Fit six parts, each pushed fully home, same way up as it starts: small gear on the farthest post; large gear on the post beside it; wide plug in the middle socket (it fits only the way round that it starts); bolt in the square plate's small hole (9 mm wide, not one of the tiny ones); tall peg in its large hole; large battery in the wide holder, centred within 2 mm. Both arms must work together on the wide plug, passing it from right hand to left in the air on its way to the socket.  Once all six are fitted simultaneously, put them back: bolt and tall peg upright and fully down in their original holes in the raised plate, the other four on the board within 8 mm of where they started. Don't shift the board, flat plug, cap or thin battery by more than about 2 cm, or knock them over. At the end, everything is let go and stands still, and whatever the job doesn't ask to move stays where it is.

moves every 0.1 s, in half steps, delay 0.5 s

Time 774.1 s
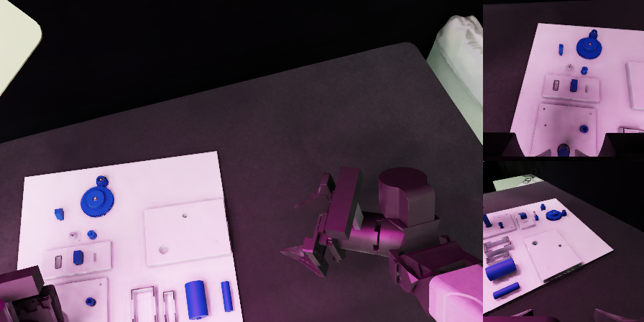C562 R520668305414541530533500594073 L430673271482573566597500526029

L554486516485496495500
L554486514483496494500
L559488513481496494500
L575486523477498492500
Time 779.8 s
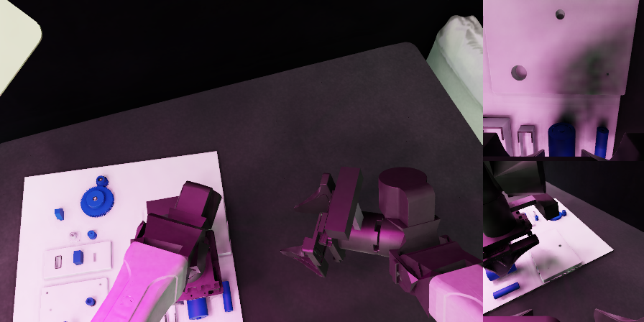C562 R520668305414541530533500594073 L482687281499599510598499518044

hold
hold
hold
L500498500500498500460
L500498500500498500460
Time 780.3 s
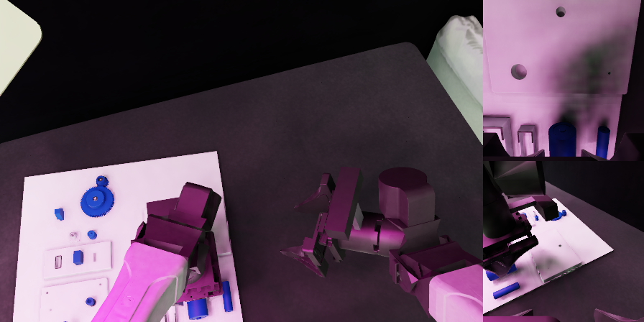C562 R520668305414541530533500594073 L481687280499600510598499518044

L500498500500498500470
L500498500500500500472
L500498500500500500472
L500498500500500500472
L501484504504500499490
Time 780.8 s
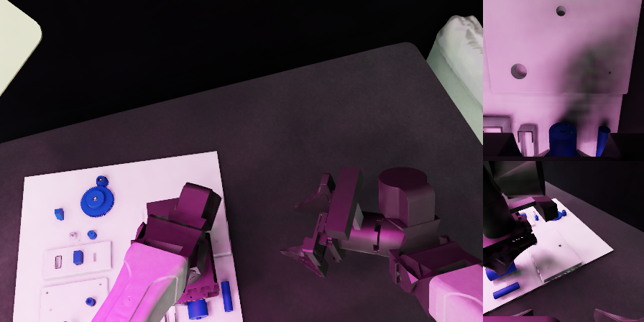C562 R520668305414541530533500594073 L481688280499600510598499518031

L502468507509500497490
L503444509516500495490
L502422513523500493490
L478406509528502492490
L453406503527502494490
L426436494517502499490
L410466491508502503490
L410488487500504506490
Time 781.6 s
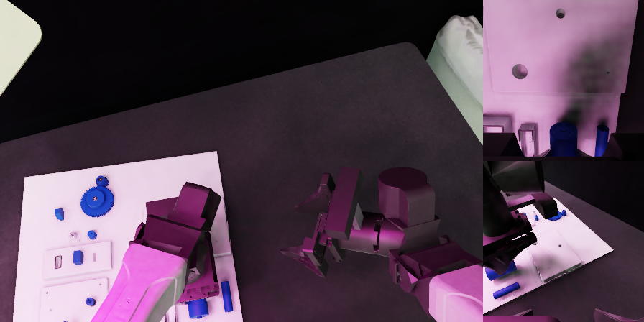C562 R520668305414541530533500594073 L482685281500599512598498518029

L441496487499506504490
L456502485497508503490
L465506486495508503490
L465508486493508502490
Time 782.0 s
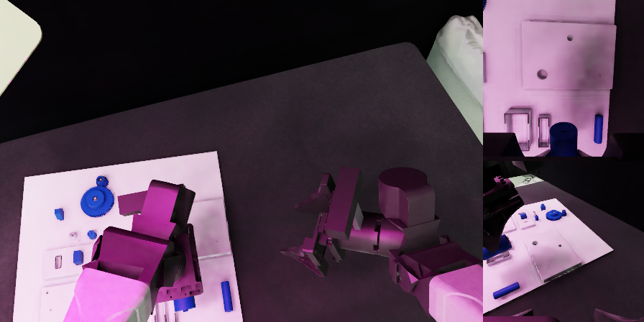C562 R520668305414541530533500594073 L477674281503597523598493518029

L464510488493506502490
L473508491495504503490
L487516489493504502490
L494520492491504501490
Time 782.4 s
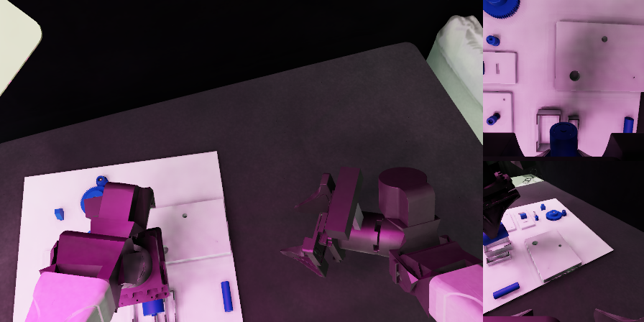C562 R520668305414541530533500594073 L464675279500598521598496519029

L494524492489502501490
L494526492489502501490
L496524492489502501490
L496522492492502499490
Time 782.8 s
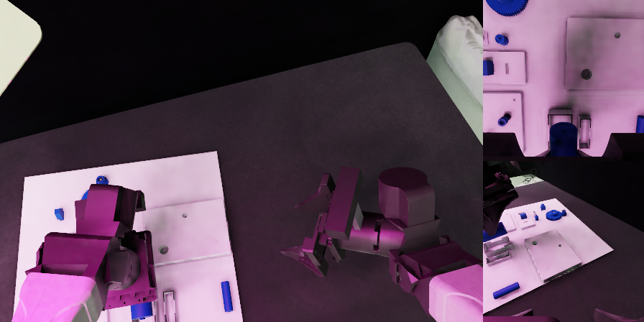C562 R520668305414541530533500594073 L460676279499598519599497517029

L496518494492500499490
L496512494
L495508496
L495504496
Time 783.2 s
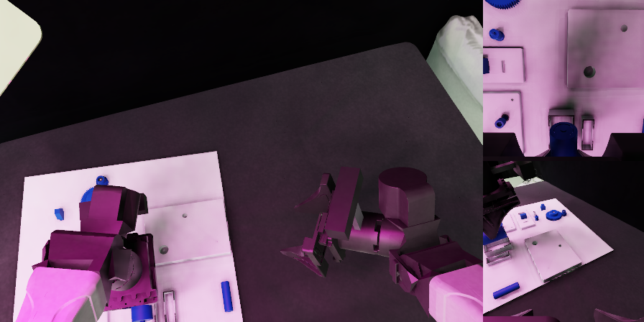C562 R520668305414541530533500594073 L460679278499599515599498516029

L495504496
L495504496
L497504497
hold
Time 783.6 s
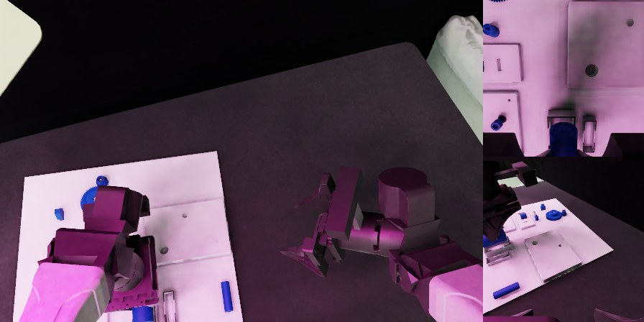C562 R520668305414541530533500594073 L460681277499599513599499516029

hold
hold
hold
hold
L499504502499502502490
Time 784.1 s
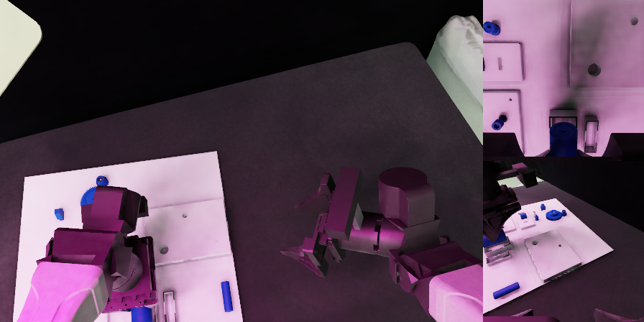C562 R520668305414541530533500594073 L459681277499599512599499517029

L499510502497502501490
L499514502
L499514504496500501490
L501508504
L500506506
L501500504
L501496504
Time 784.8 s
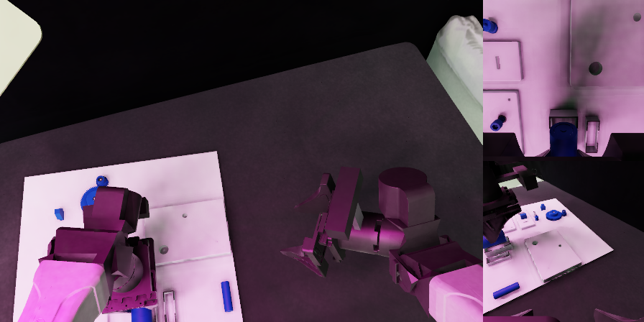C562 R520668305414541530533500594073 L459682276499600510599499516029

L501494504
L501494504
L501494504
L501494504
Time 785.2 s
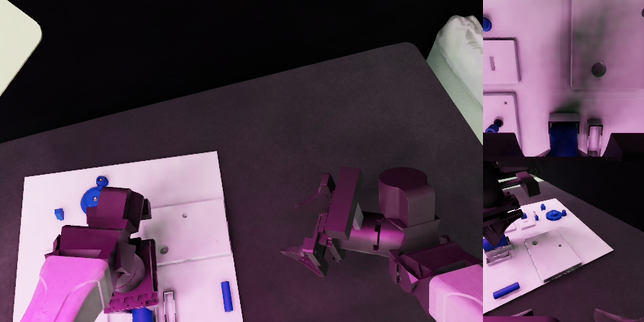C562 R520668305414541530533500594073 L459685277499600508599500516029

L501496504
L501498504
L501500504
L501500504
L499500504
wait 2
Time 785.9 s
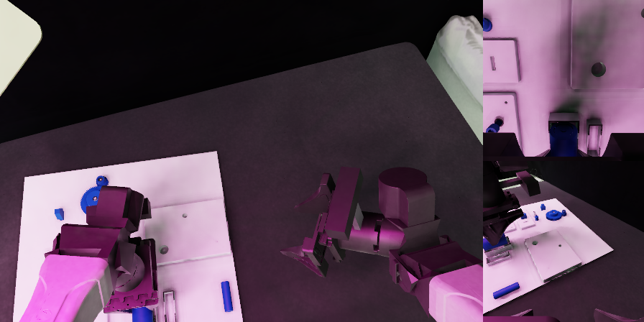C562 R520668305414541530533500594073 L459684277499600508599500516029

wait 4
L500500506
L499500508504500501490
L499500508
L498502506
L499504502
L499504502
L499510502
L499514502
L499518502
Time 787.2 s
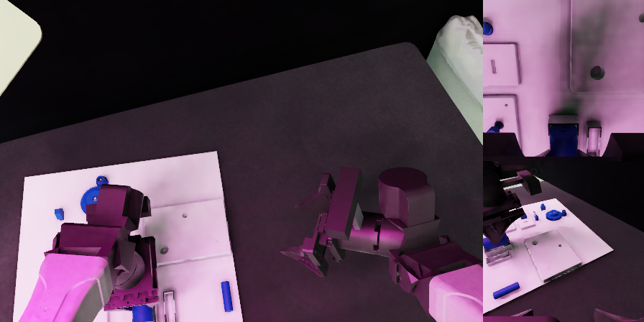C562 R520668305414541530533500594073 L459684278499600509599500516029

L499524502
L500526500
L500528500
L500522500
L500516500
L500512500
L500512500
L500510500
L500508500
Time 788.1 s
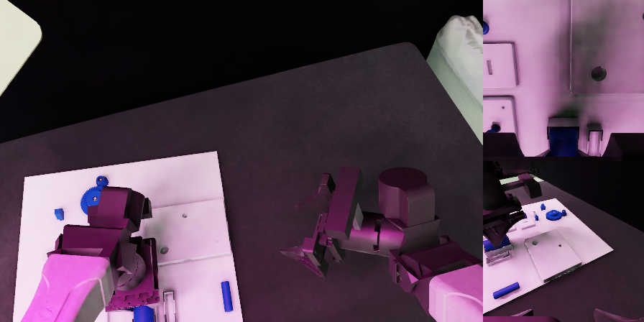C562 R520668305414541530533500594073 L459686278499600509599499516029

hold
hold
hold
L500502500500500500517
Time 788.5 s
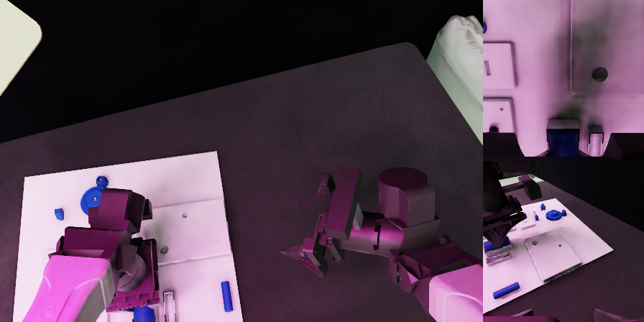C562 R520668305414541530533500594073 L459687277499600509599499516029

L499500502500500500517
L499500502500500500517
L499498496
L499476496502500501500
L499454496508500501500
L500438500515500499500
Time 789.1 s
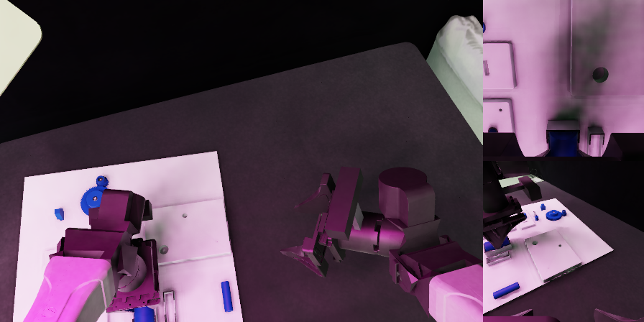C562 R520668305414541530533500594073 L459688278499600510599499516037

L499420502520500498500
L500422500520500498500
L499432497515500499500
L492432499519500500500
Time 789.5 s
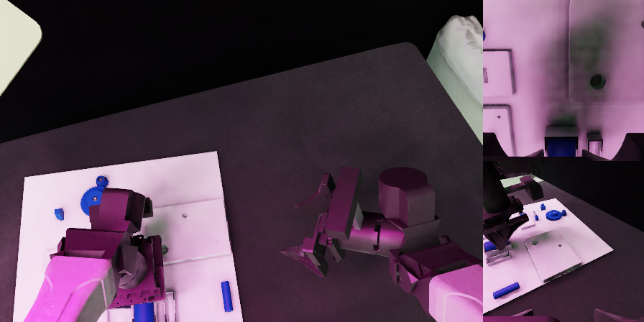C562 R520668305414541530533500594073 L460688279500599512599498516046

L484426503525500500500
L459430516537500504495
L435440529546498509495
L419460540546498513494
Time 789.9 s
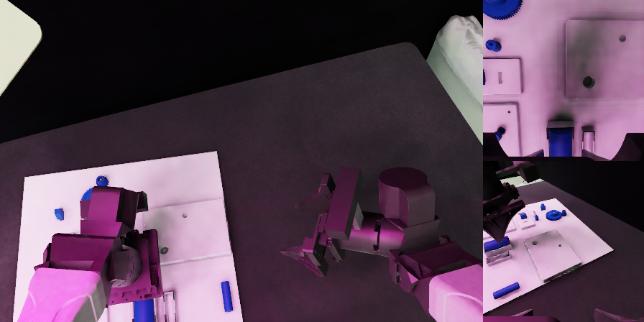C562 R520668305414541530533500594073 L460680281500598521599496515046

L414472549546500515500
L437476542536504512500
L438472547540504513500
L435466550544504513500
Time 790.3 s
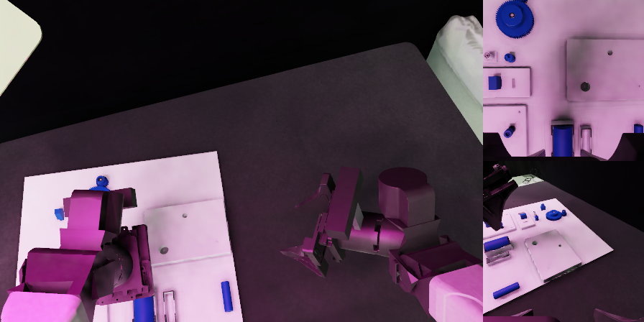C562 R520668305414541530533500594073 L458674282500595531599494515043

L446464541539504511500
L441470544539504511494
L444476547539506511494
L453480539535506510500
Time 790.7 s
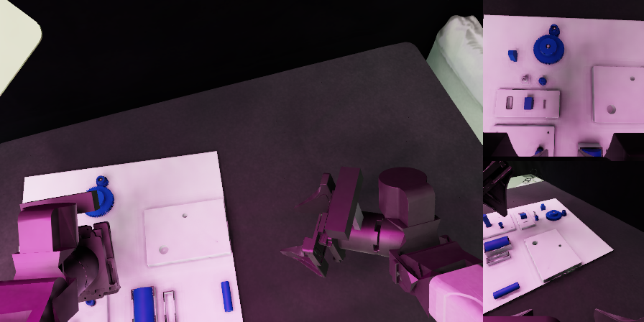C562 R520668305414541530533500594073 L445673288494587550598497517035

L465494528521506505500
L484502524514506503500
L494514517504508501500
L498526506498506499500
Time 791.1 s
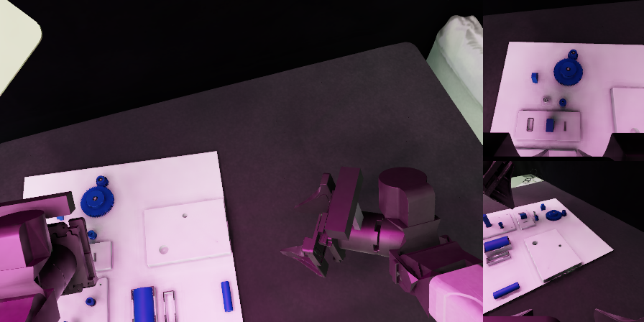C562 R520668305414541530533500594073 L435673292489579561598500519034

L501530496494504498500
L502524494492504497500
L502520494492504497500
L502518494492504497500
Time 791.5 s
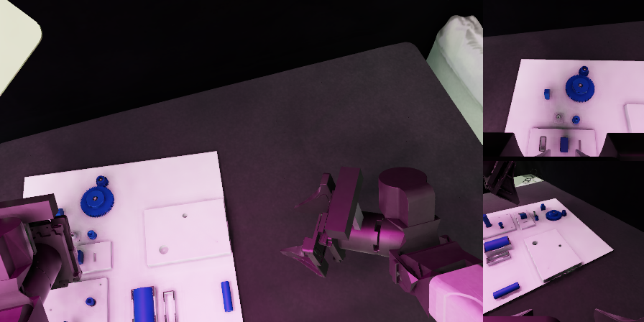C562 R520668305414541530533500594073 L428674297486570570598501519030

L501514496494502498500
L501514496494502498500
L501510496495502496500
L501506496
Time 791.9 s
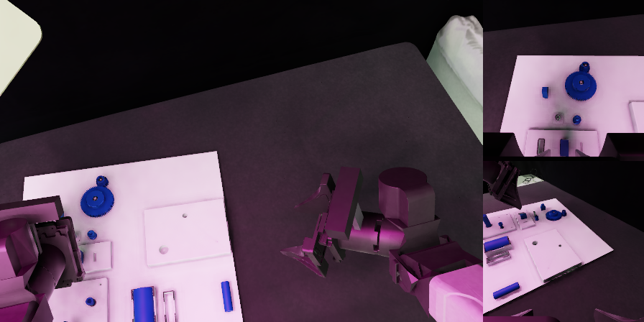C562 R520668305414541530533500594073 L428679298487571569598501517030

hold
L501498496
L501496496
L501496496
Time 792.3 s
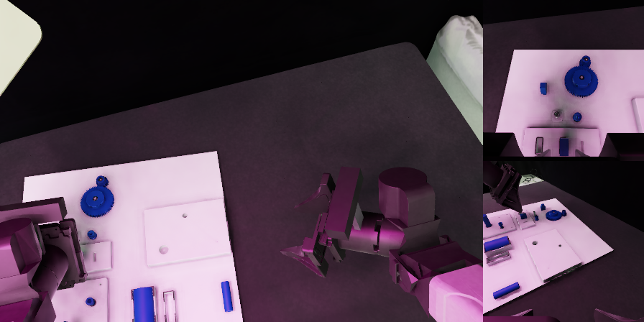C562 R520668305414541530533500594073 L428682298487573567599501517030

L501498496
L503496499
L502496501
L499494502
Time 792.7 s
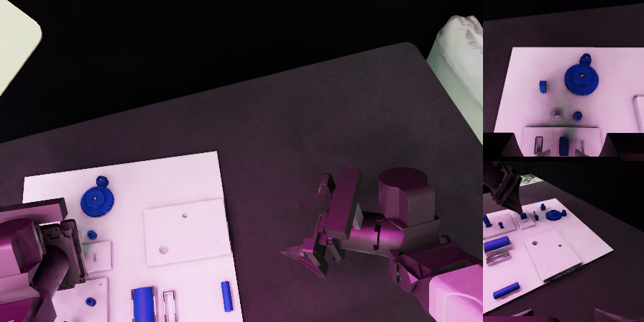C562 R520668305414541530533500594073 L428682297488573567599501517030

L499492504
L499494504
L499496504
hold
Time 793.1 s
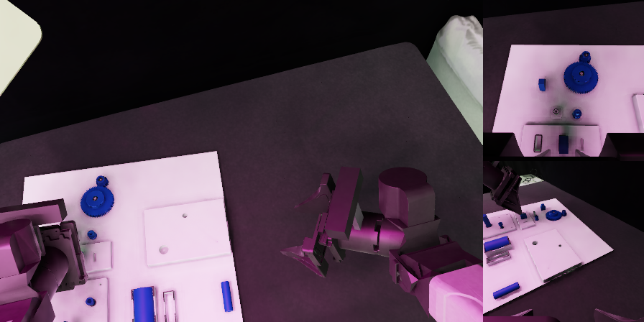C562 R520668305414541530533500594073 L429683297489574566599500517030

hold
L500508506
L499516508
L499522510
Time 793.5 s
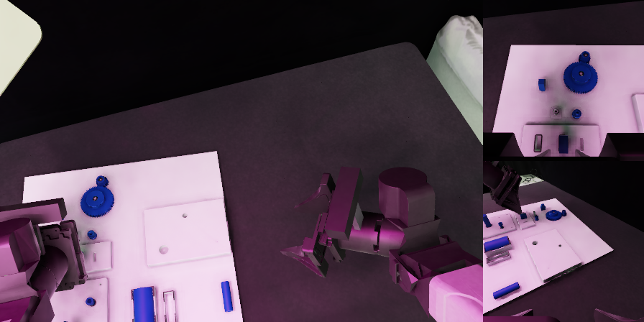C562 R520668305414541530533500594073 L429682297489574566599500516030

L499520510
L498518512
L500518513
L499520515502502501500
L500522513
L500520513
L500512513
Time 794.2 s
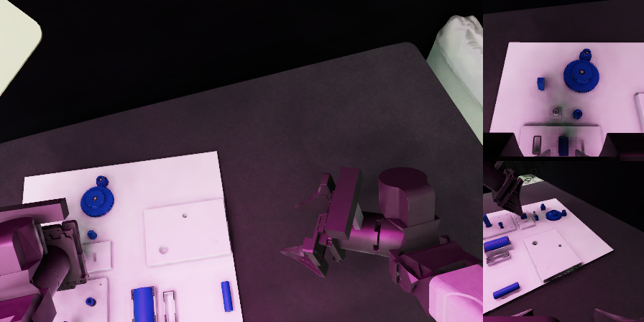C562 R520668305414541530533500594073 L428685297490575565599500516030

L501504511
L501502511
L501502509
L499502508
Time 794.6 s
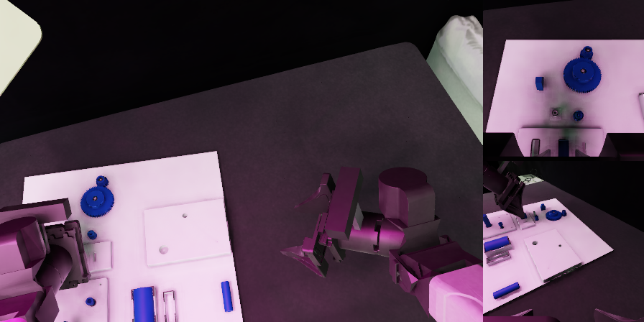C562 R520668305414541530533500594073 L428687298490576565599500516030

L500502506
L500504506
L501504503
L502504501
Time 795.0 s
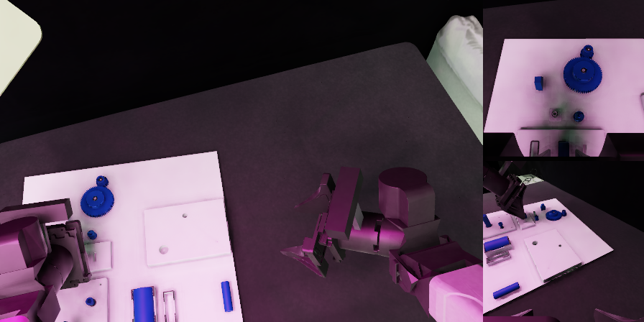C562 R520668305414541530533500594073 L428688298490576565599500516030

hold
hold
hold
L501502496
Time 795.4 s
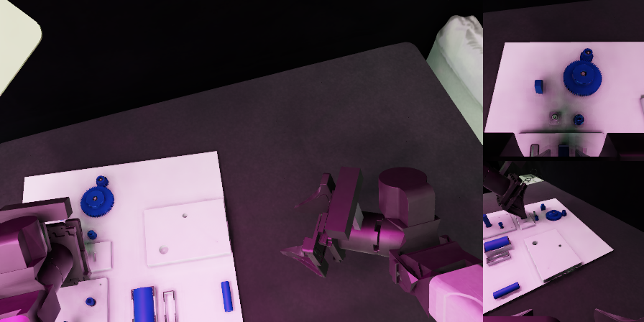C562 R520668305414541530533500594073 L428688300490574566599500516030

L501502498
L501502496
hold
L501502498
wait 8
L501502498498500499471
L501502498498500499471
L501502498498500499484
L501502498498500499491
L501502498500500500491
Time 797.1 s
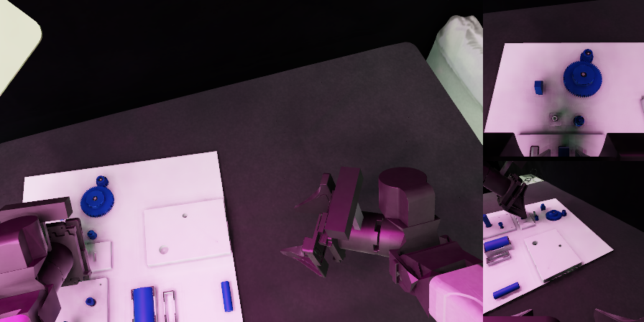C562 R520668305414541530533500594073 L428688300490574566599500516030

L501502498500500500491
L499488502504500501491
L498474506508500503491
L497458508511500504491
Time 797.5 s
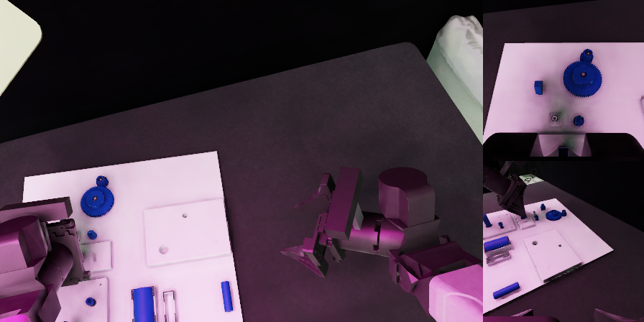C562 R520668305414541530533500594073 L428688300490574566599500515010

L497444509516500503491
L496430511518500504491
L496420513521500505491
L510412520523500506491
L521404526526500504491
L542420537520498503491
L562434548516496501491
L570448555513494500491
L569466553509490499491
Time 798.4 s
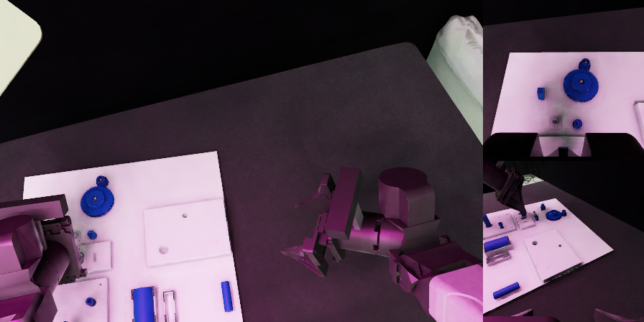C562 R520668305414541530533500594073 L428683301489571570599500515010

L564484549503488497491
L561494544499486496491
L537494529501488498491
L538488532501488498491
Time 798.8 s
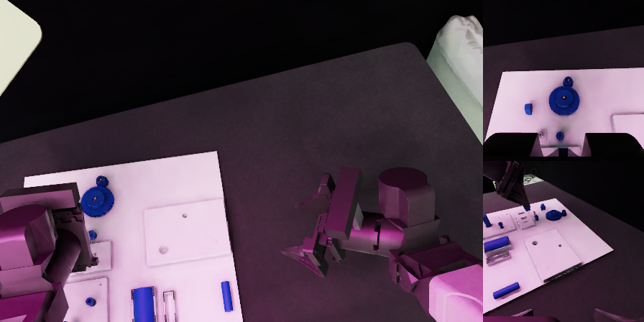C562 R520668305414541530533500594073 L434675304490566574599500513010

L547486537503488499491
L559484549503488497491
L545486536503490497491
L548488533501490496491
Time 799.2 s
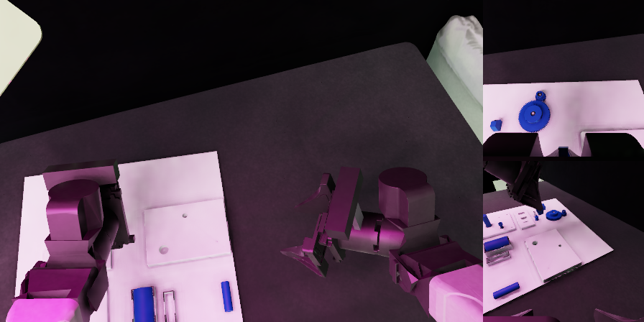C562 R520668305414541530533500594073 L449673313492565575599499512010

L549490535501488496491
L558488547501488496491
L542488533503490499491
L551490530501492498491
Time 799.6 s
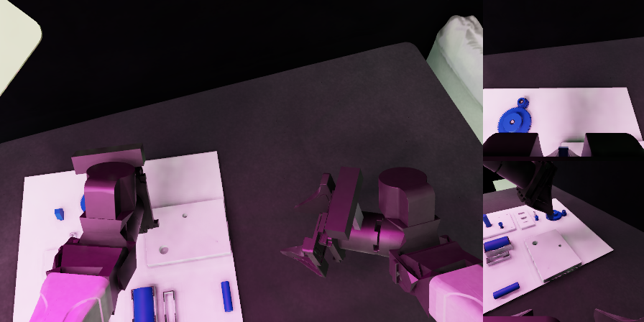C562 R520668305414541530533500594073 L458673319491566575599498514010

L551492532501490498491
L563490544501490496491
L542492533501490498491
L542510525496492499491
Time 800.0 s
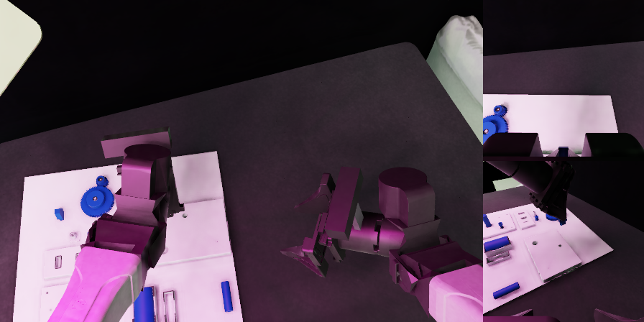C562 R520668305414541530533500594073 L467673325491566574599497515010

L539524522494490500491
L533528522494490500491
L515538511493492502491
L504538499492494504491
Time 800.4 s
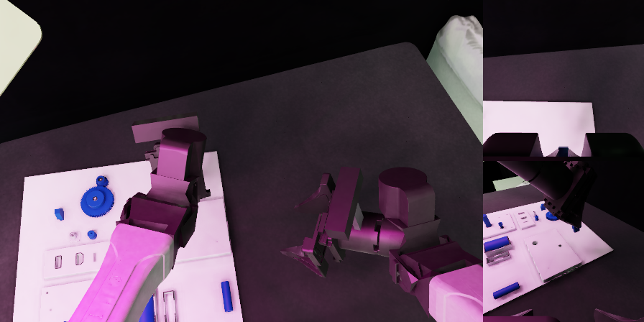C562 R520668305414541530533500594073 L477672331491567574599496516010

L498532499494494504491
L496520505497494503491
L497514508499494502491
L499508508
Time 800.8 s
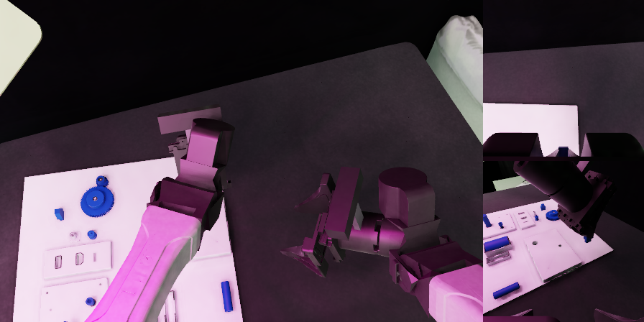C562 R520668305414541530533500594073 L484677335490570571598496517010

L499504510502494501491
L499506508
L499510508
L499512508502496501491
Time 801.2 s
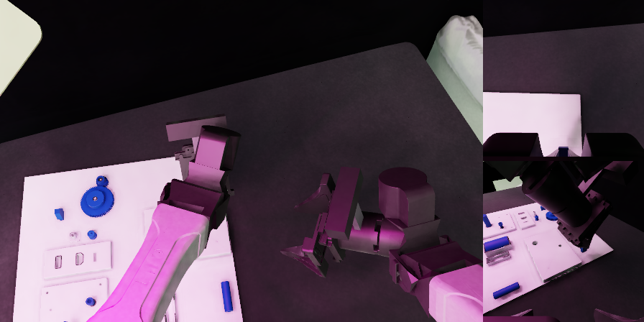C562 R520668305414541530533500594073 L484684333489574567598499518010

L499510508
L499506508
L499502508
L499500508
